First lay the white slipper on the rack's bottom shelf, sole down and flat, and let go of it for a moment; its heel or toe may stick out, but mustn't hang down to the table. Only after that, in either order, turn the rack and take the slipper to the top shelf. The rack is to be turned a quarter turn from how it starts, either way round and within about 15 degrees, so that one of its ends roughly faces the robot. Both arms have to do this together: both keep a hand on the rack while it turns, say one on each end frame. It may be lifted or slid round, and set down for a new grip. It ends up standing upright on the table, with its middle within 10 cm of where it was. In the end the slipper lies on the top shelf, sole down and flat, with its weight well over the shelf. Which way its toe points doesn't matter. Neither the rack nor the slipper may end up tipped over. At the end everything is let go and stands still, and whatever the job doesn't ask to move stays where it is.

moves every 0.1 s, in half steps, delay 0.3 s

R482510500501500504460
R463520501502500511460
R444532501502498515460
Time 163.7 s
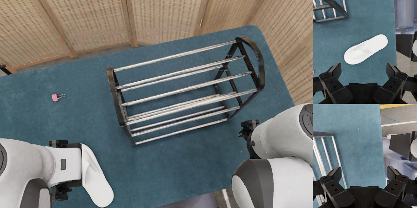C572 R566672272500600500510500400085e578587154 L443671260502600503511503401085e454588140

R440536502504498517464
R437536503504498517474
R438534501504500517484
R437534503502500517494
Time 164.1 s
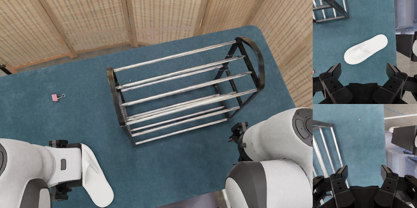C572 R558677272492600501510502401058e580587155 L443671260502600503511503401085e454588140

R438534501502498519500
R438534501502498519500
R438534501503500519500
R438534501504500517500
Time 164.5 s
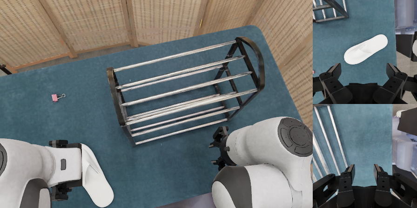C572 R545684272479598503511505401037e582586159 L443671260502600503511503401085e454588140

R436534499502498517500
R436534499502500519500
R436532501502500519500
R438534499503500519500
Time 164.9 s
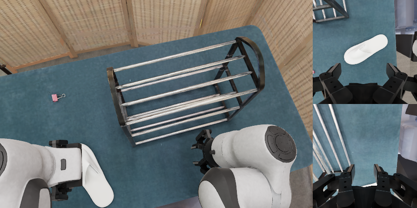C572 R532691272467594505510508401037e584583165 L443671260502600503511503401085e454588140

R436532499502500519500
R437532497502502519500
R437530497502502519500
R436530499503502519500
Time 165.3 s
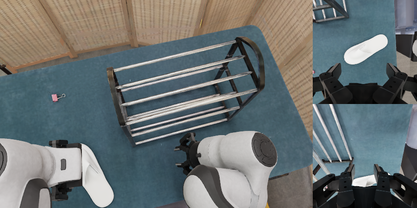C572 R519697271455589505509511401037e585581176 L443671260502600503511503401085e454588140

R436530499503502521500
R436532499503504519500
R436530499502504519500
R437530497502506519500
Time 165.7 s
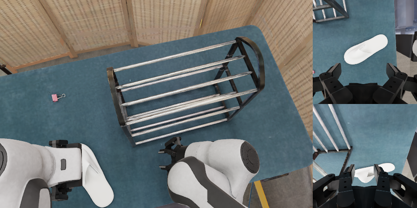C572 R506704270443582507506513401037e581579188 L443671260502600503511503401085e454588140

R437530497503506519500
R437530497503506519500
R435532494502506517500
R437532497504506517500
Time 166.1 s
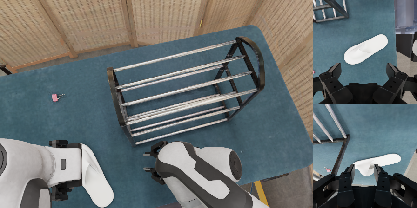C572 R493710268433573510501514401037e571580198 L443671260502600503511503401085e454588140

R437532495504508517500
R437532495503508519500
R437532495504508517500
R437532495504510517500
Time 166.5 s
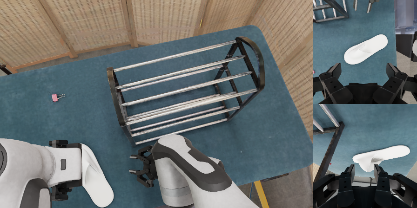C572 R480716267424564514495515401037e559582206 L443671260502600503511503401085e454588140

R440532493502510515500
R464520495502506509500
R471518501502504509500
R471512501502506511500
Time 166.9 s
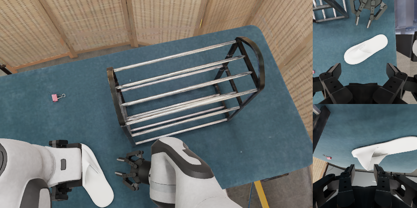C572 R467722265417553520486516402037e549586212 L443671260502600503511503401085e454588140

R464522497502504509500
R472520495503502505500
R477508501502504507500
R485508501501504506500
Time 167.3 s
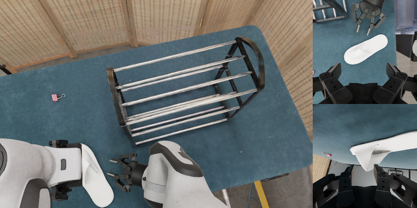C572 R461726264415547523482515403037e542590215 L443671260502600503511503401085e454588140

R486510497
R486508499501502502500
R485506501503502503500
R484510496501502504500
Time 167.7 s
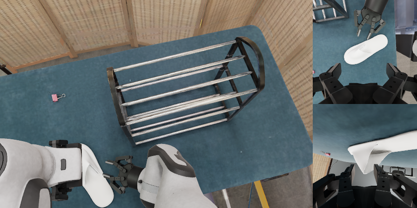C572 R456728264413543525479515403037e538593216 L443671260502600503511503401085e454588140

R485510501e492510515
R491504502e499506512
hold
hold
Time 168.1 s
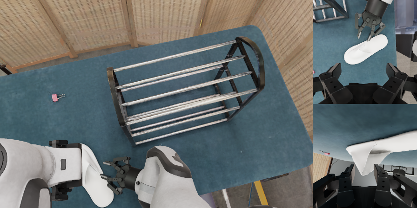C572 R454730263413541527478515404037e536594217 L443671260502600503511503401085e454588140

hold
hold
hold
R484518504502502500500
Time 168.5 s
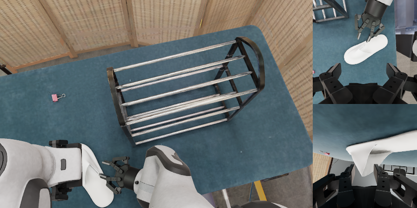C572 R453730264413541527478515404037e535596219 L443671260502600503511503401085e454588140

R471538509
R460542513
R461532515
R468512515
R471512507
R478514507
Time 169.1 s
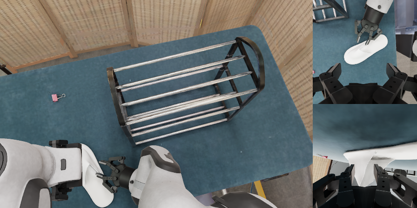C572 R448736265413540528477516404037e530601222 L443671260502600503511503401085e454588140

R482510508
R490506506498500500480
R495502503498500500480e503504511
R498502501500500500466e505502512
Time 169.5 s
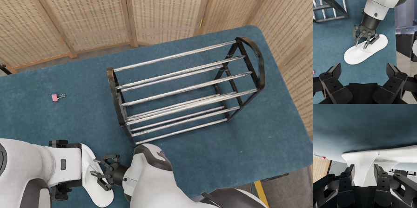C572 R442739267413540528477516404037e527604223 L443671260502600503511503401085e454588140

R497502503500500500476
R498504501500500500485
R496502499500500500495
hold
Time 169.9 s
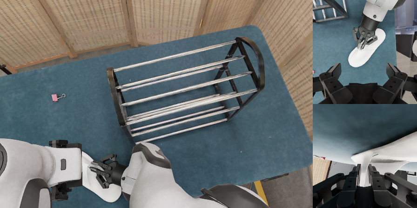C572 R441739267413540528477516404010e527604224 L443671260502600503511503401085e454588140

hold
R500488500
R502474500
R502452499
R502440499
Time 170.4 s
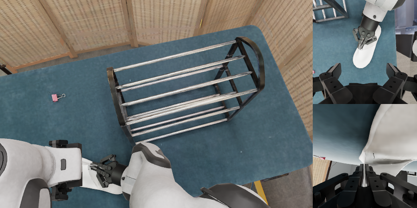C572 R441739267413540528477516404004e527604224 L443671260502600503511503401085e454588140

R503462497
R502488499
R502506499
hold
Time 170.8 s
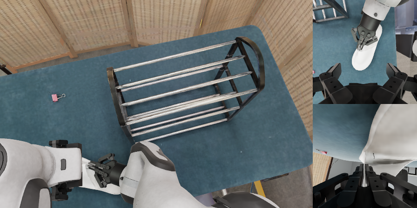C572 R441730268413540528476516404004e531599221 L443671260502600503511503401085e454588140

R500496502
hold
hold
hold
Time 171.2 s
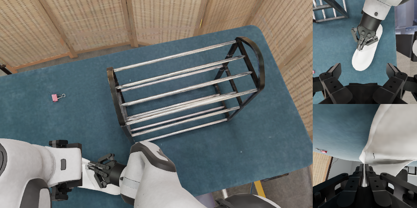C572 R441730267413540528477516404004e532598221 L443671260502600503511503401085e454588140

hold
R520500503
R540498504500496500496
R563496505
R569494505500494502496
R568496500500494502496
R568496500500494502496
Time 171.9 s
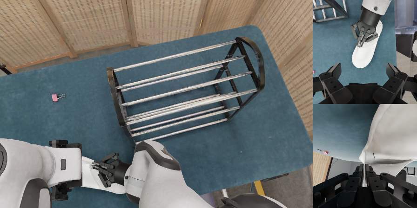C572 R447730268413541527478516404004e534597221 L443671260502600503511503401085e454588140

R568496500500494500496
R568494498500494500496
R568494500500494502496
R568494498500494502496
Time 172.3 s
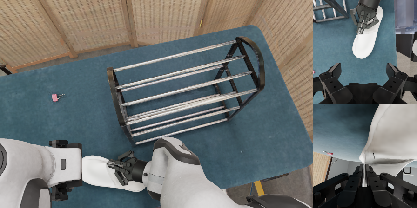C572 R461729269412541523482516403004e540594222 L443671260502600503511503401085e454588140

R568496498
R566494500500496500496
R565494502502494500496
R569494505
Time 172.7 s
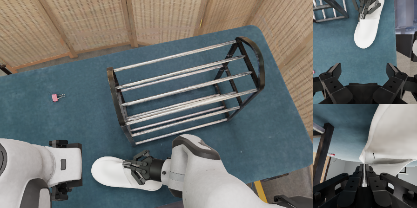C572 R476729268411541520485515402004e547591222 L443671260502600503511503401085e454588140

R570494507500496502496
R567494504
R566496510
R567496512502498500496
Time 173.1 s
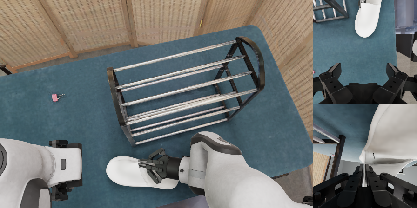C572 R490728269410541517488516402004e553589223 L443671260502600503511503401085e454588140

R566494516
R565494522
R561496529500504500496
R557496535500506500496
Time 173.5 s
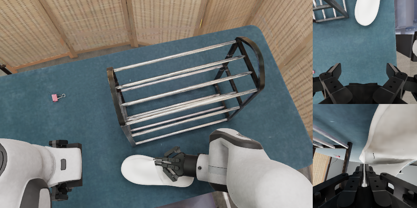C572 R504727271410540516490516402004e559588224 L443671260502600503511503401085e454588140

R551498545500508500496
R545500552500512502496
R530502561500516500496
R517502564500520500496
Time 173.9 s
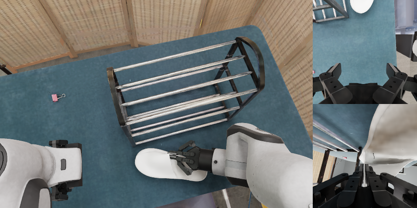C572 R517726277411541519486516402004e563588226 L443671260502600503511503401085e454588140

R501502570500524500496
R491506572500526500496
R479510569500528498496
R473510568500528498496e482512514
